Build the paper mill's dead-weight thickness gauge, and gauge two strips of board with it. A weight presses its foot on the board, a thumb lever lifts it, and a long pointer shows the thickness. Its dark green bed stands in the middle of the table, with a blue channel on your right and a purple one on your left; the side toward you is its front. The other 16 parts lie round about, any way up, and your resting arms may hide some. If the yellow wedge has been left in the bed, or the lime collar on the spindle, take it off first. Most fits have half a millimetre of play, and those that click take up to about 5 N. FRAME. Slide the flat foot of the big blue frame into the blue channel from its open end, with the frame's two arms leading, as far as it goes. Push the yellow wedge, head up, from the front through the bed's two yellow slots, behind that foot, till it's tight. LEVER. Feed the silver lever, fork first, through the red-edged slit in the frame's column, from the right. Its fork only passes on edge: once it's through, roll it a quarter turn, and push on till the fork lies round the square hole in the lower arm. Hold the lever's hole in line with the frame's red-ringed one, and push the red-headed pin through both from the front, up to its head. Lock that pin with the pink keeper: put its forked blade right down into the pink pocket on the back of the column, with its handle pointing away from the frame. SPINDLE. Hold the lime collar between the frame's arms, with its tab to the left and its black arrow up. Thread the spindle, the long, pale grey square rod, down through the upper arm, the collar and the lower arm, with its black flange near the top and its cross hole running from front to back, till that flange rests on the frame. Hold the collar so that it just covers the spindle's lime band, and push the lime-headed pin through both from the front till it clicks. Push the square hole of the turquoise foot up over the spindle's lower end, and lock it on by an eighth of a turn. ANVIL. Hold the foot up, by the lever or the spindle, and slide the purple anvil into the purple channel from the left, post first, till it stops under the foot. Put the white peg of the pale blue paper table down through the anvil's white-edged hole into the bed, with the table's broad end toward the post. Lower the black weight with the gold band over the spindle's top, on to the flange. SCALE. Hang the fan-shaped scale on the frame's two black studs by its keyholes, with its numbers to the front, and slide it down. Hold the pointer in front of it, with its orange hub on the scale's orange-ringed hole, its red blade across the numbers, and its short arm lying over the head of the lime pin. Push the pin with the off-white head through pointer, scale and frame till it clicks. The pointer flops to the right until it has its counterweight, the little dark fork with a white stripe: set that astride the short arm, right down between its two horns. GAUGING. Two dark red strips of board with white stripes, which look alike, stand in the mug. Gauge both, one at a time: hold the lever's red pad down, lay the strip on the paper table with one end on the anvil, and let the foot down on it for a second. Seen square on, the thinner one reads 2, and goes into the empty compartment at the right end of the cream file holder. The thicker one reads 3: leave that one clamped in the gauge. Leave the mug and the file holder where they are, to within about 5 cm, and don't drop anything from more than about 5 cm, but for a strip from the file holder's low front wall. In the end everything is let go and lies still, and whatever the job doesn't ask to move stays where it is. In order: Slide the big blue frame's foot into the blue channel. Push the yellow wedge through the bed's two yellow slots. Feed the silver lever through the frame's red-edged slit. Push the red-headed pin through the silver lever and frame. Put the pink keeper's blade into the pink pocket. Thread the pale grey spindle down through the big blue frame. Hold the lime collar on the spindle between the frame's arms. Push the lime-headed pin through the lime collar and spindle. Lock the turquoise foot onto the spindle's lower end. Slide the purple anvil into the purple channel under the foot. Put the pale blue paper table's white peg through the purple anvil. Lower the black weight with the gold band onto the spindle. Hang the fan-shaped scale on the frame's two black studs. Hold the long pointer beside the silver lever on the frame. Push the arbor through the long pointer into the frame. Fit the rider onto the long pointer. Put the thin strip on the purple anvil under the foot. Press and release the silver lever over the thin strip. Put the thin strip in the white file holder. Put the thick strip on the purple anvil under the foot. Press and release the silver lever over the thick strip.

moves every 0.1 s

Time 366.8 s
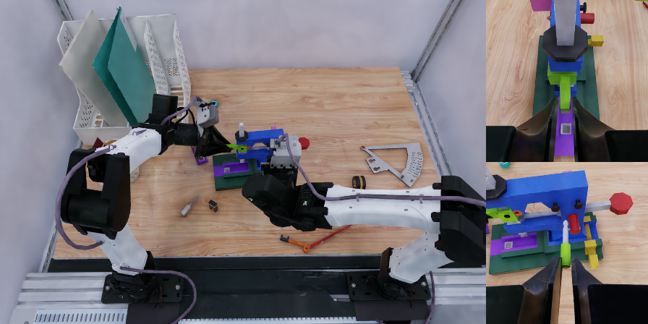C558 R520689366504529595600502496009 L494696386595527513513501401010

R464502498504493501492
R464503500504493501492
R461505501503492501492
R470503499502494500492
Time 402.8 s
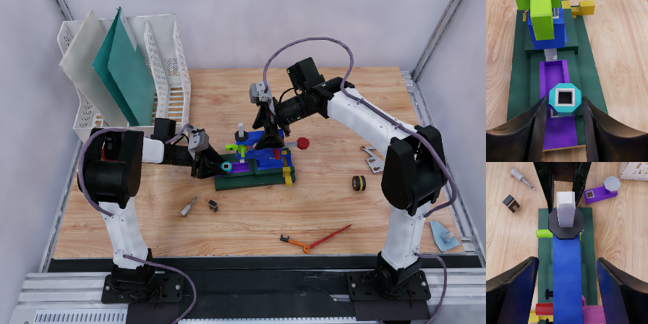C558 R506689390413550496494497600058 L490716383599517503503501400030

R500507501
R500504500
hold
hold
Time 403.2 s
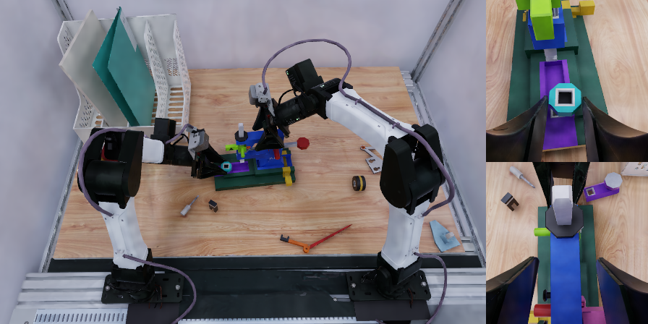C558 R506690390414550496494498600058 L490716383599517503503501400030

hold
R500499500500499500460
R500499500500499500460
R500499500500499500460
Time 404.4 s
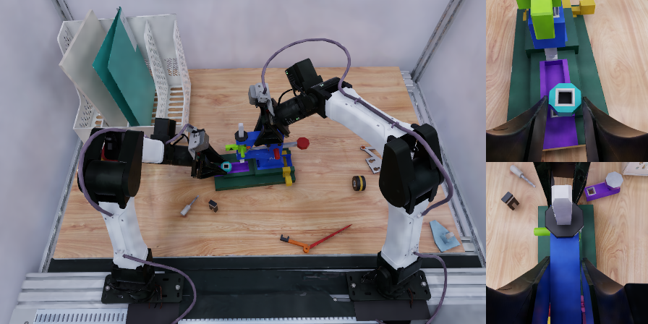C558 R506691390414551495494499600026 L490717383599517503503501400030

R501500497499501500490
R502501495498502500490
R502502493497503500490
R503503491497504499490
R504503489497505499490
R505504488496505499490
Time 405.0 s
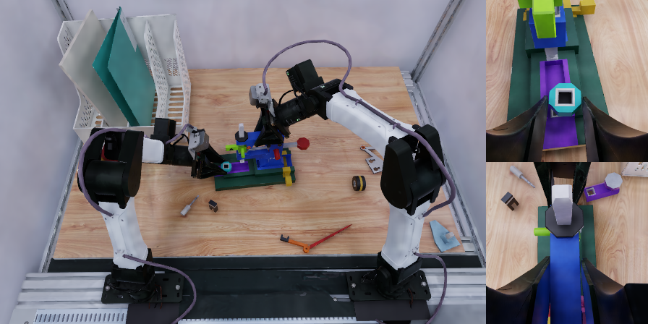C558 R507690390413550496494498600026 L490717383599517503503501400030

R505504488495506498490
R505504487495506498490
R506505487494506497490
R506504486494507497490
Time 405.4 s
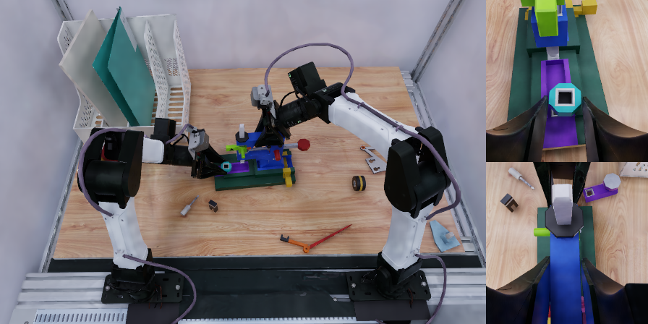C558 R507690389413549498496497600026 L490717383599517503503501400030

R506505486494507497490
R507505485494508496490
R507505484494507496490
R508505484494507496490
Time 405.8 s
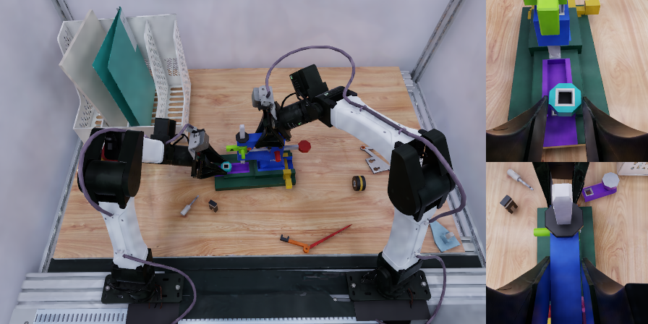C558 R507690389413548501499497600026 L490717383599517503503501400030

R508506483494507496490
R509506482494506496490
R508506483493505496490
R507506484493504496490
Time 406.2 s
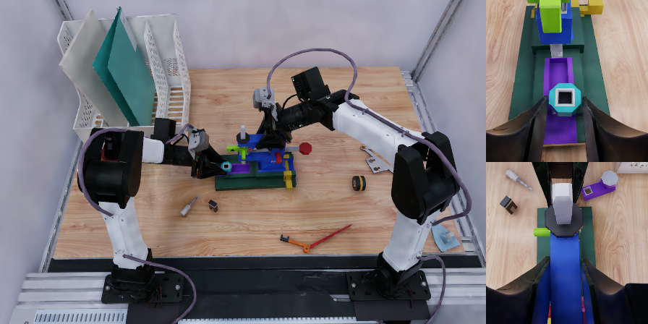C558 R508690388413548503502497600026 L490717383599517503503501400030

R507506485493504496490
R507506485493504496490
R507506485493504496490
R506505486494503496490
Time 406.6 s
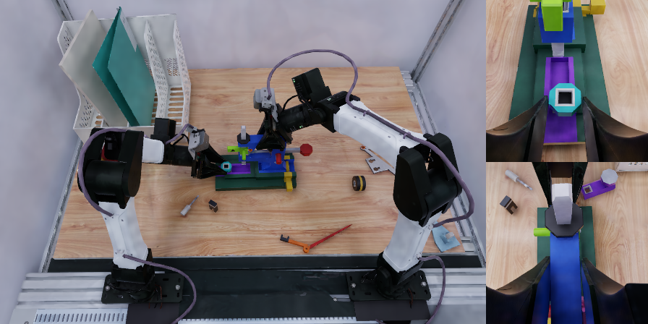C558 R508690387413549505504497600026 L490717383599517503503501400030

R505505488494502496490
R504505489494501497490
R504505489494501497490
R504505490495500498490
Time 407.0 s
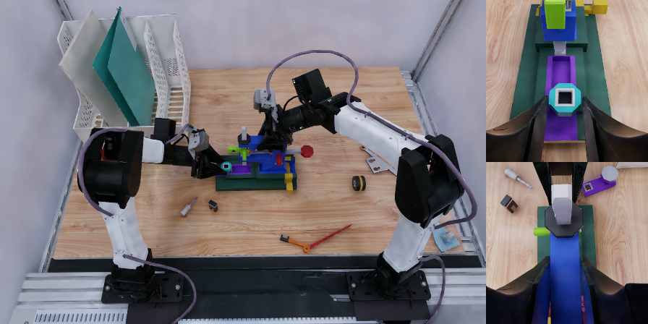C558 R509690387414550506505497600026 L490717383599517503503501400030

R503505491495500498490
R503505492495499498490
R502505493496499499490
R502505493496499499490
R502505493496499499490
R502505493496499499490
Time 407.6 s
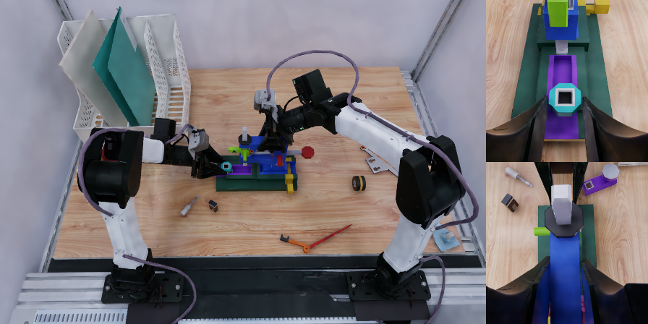C558 R509690386414551506505498600026 L490717383599517503503501400030

R502504493496499499490
R501505494496499499490
R501504494496499499490
R501504494496499499490
R501504494496499499490
R501504494496499499490
R501504494496499499490
R501504494496499499490
R501504494496499499490
R501505494496499499490
R501503497498500500490 L502499501
R501502500500500500490 L504499502
R500501501 L507499502501500500490
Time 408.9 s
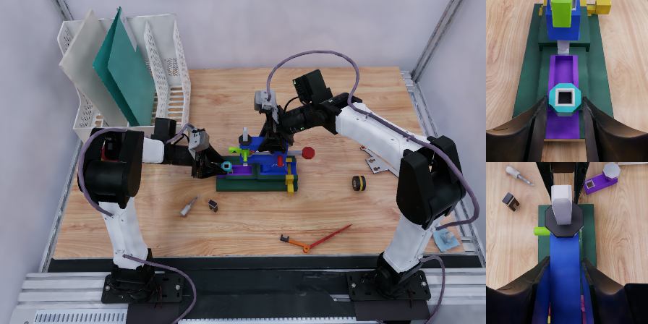C558 R509690386414551506505498600026 L491716383599517503502501400030

R500501502 L508499502
R500501503 L508500502
R500500503 L508501501
R500500503 L508501502
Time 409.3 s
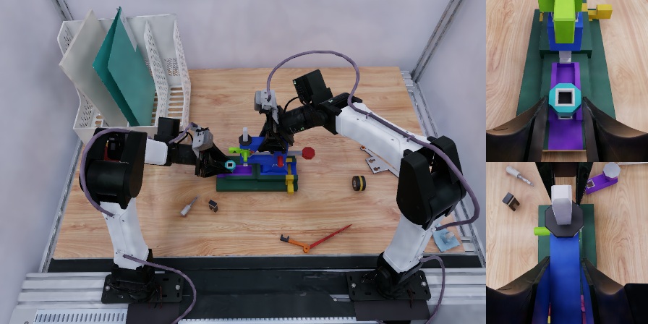C558 R509691386414551506505498600026 L493716383599516502502502400030

R500500503 L509502501
R500500503 L509502502500500500490
R500500503 L509502502
R500500503 L510503502
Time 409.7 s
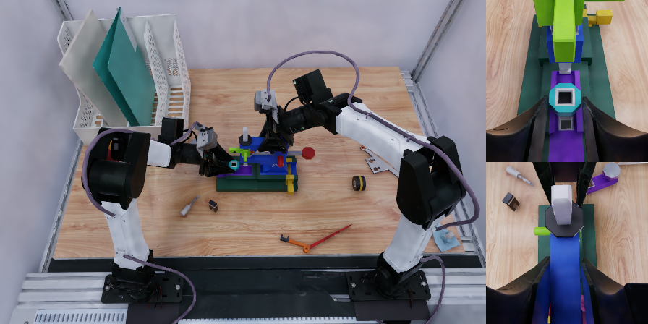C558 R509691386414551506505498600026 L496715383599516501501502400030

R500500503 L510504502
R500500503 L512504502
R500500503 L511505502
R500500503 L508505502
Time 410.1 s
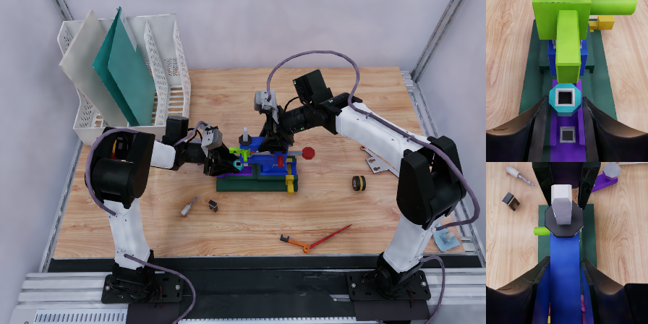C558 R509691386414551506505498600026 L499715384599516501501502400030

R499500503 L508505501500499501490
R499500503 L511504500
R499500503 L511504500
R499500503 L513504499
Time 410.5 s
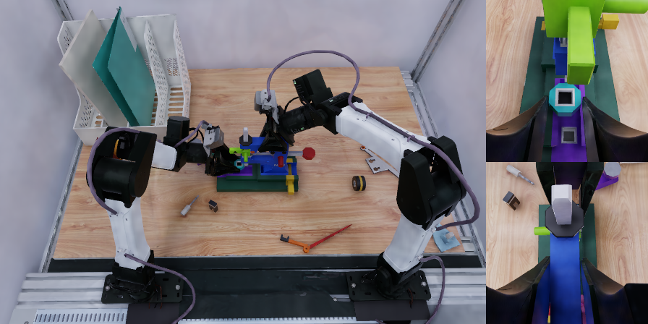C558 R510691385414552506505498600026 L501716384599517502502500400030

R498500504 L513502498502502499490
R498500504 L508502500
R498500504 L505503501
R499500503 L503503501
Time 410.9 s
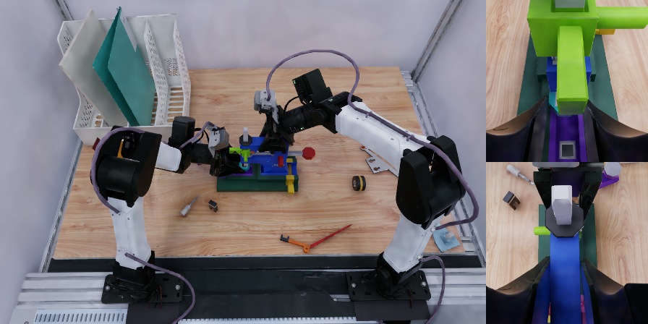C558 R510691386415552505505498600026 L504716384599516500500501400030

R499500503 L502503500
R499500503 L501503500
R499500503 L500503500
R499500503 L500503500
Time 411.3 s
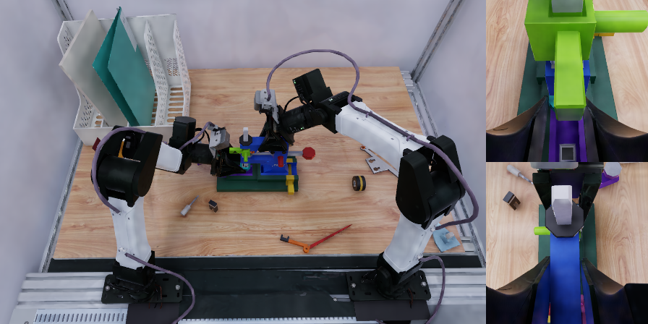C558 R510691386415552505505499600026 L504716383599516500500502400030

R499500503 L500503500
R499500503 L500503500
R498500502 L500503500
R498500502 L500503500
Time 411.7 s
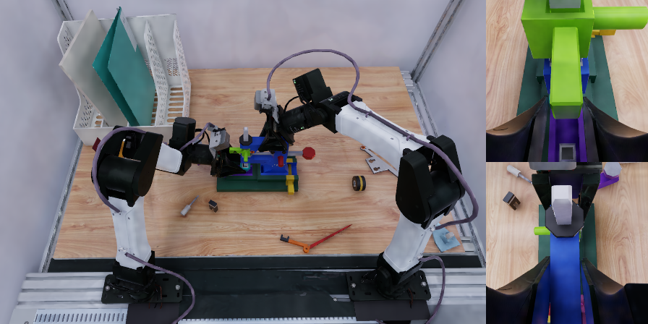C558 R510691386414552505505499600026 L504717383599516501500502400030

R499500502
R499500502
R499500502
hold
L501499499
L501498498499501501490
L501498498
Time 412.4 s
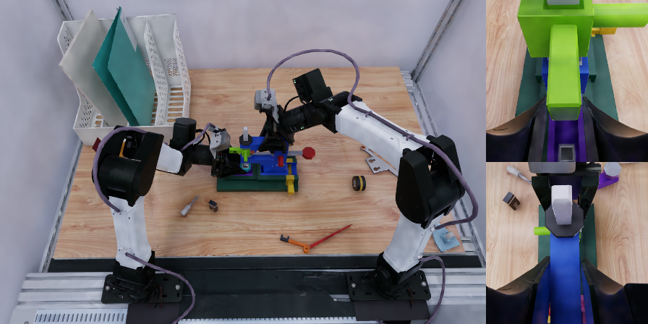C558 R510691386414551505505499600026 L504717383599516501500501400030

L501498499
L500496501
L500496502
L500495503
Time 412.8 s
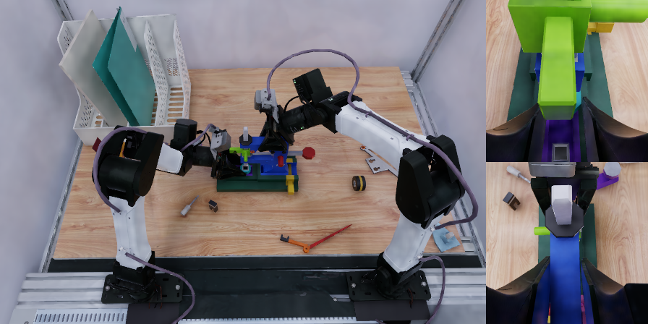C558 R510691386414551505505499600026 L504718382599517500500498400030

L501494504
L501493504
L501493504
L501494503
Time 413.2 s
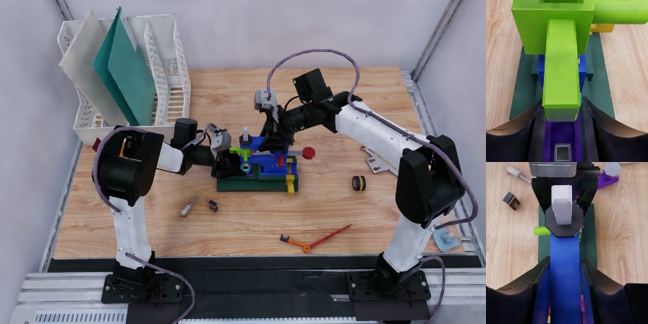C558 R510691386414551505505499600026 L504718383599517500500499400030

L500495502
L500496502
L500496501
L500497500
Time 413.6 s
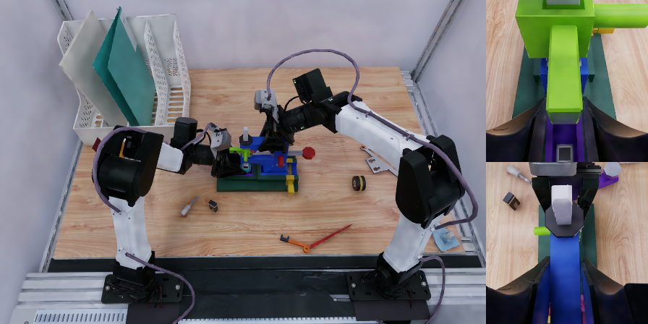C558 R510691386414551505505499600026 L504717383599517500500500400030

L500498500
hold
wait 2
L499499500
L498498501499499500490
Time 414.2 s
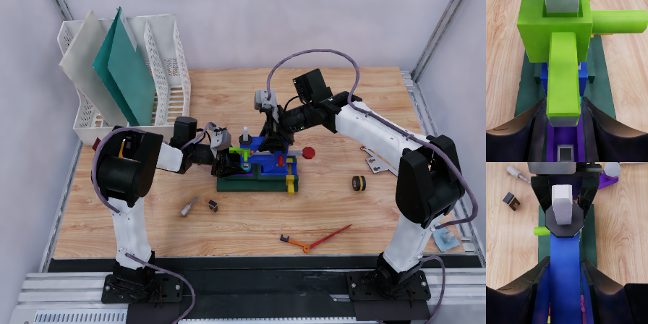C558 R510691386414551505505499600026 L504717383599517500500501400030

L497496501
L497494501
L498493500
L499493499
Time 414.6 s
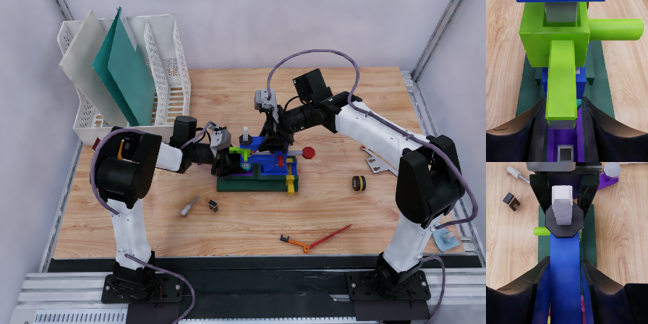C558 R510691386414551505505499600026 L504716383599517500500501400030

L499491500
L499489500
L499489501
L499489501
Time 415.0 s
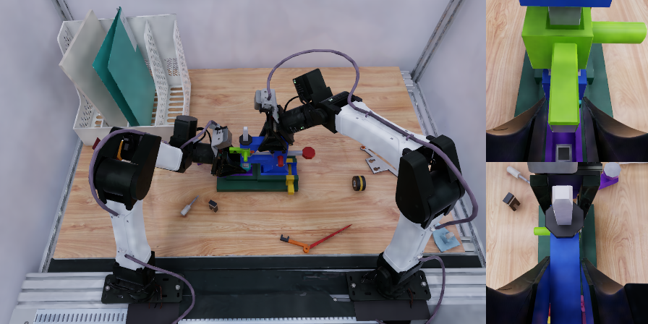C558 R510691386414551505505499600026 L504716383598519501501499400030

L499489501
L499489501502501497490
L499489500502501497490
L500489501502501497490
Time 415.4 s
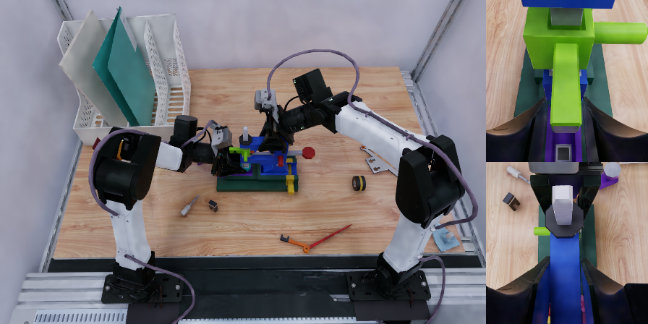C558 R510691386414551505505499600026 L504715383598519501501499400030

L500490501502501497490
L500491500502501497490
L499498500
L500502499
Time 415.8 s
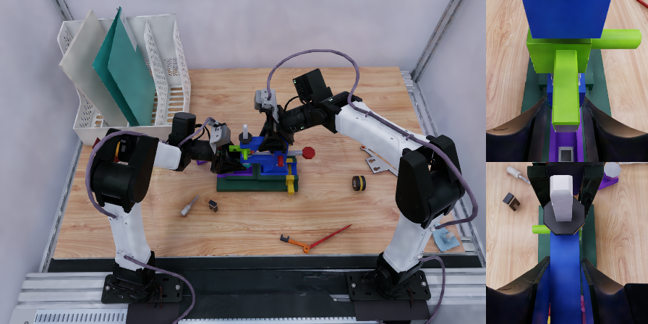C558 R510691386414551505505499600026 L504712383599517501501501400030

L500504499
L500505499
L499505499
L499506499
